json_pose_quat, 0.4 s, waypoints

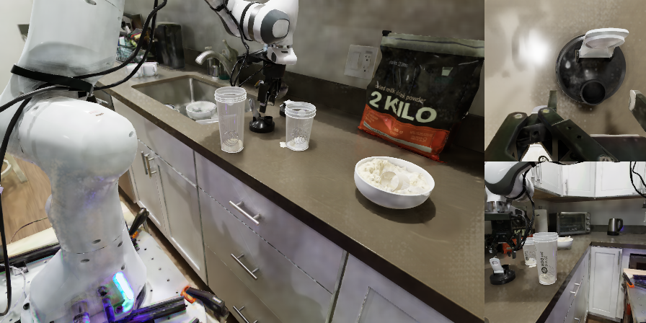R 642 202 83, -6 12 -99, 92 38 -1, 74. Camera -46 -477 432, 56 66 -51, 76 -65 -1
{"arm": {"position": [0.642, 0.202, 0.083], "rotation": [0.060, -0.555, -0.829, -0.033], "gripper": 0.074}}

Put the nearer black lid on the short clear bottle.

{"arm": {"position": [0.652, 0.198, 0.053], "rotation": [0.059, -0.549, -0.833, -0.040]}}
